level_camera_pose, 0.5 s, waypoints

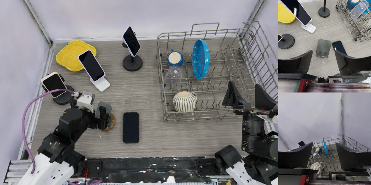R 320 572 342, 8 -44 89, 98 21 2, 87. L -201 791 362, 30 45 84, 95 -7 -30, 86. Camera 945, -3 87 50, 100 3 0
R580643336508456589598521502087 L450698341530545584595493470086

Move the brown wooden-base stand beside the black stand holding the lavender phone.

R580643335 L452702346541533585590501456087
